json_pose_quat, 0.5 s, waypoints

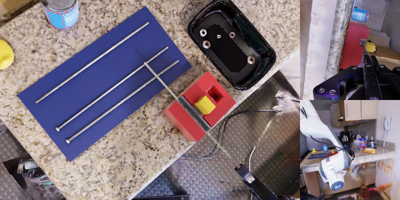R 360 -143 47, 75 66 0, -13 15 98, 6. Camera 455 200 708, 10 -19 -98, -2 -98 19
{"arm": {"position": [0.360, -0.143, 0.047], "rotation": [0.356, 0.224, 0.671, 0.610], "gripper": 0.006}}

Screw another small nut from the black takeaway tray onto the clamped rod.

{"arm": {"position": [0.362, -0.142, 0.048], "rotation": [0.159, 0.406, 0.579, 0.689], "gripper": 0.000}}
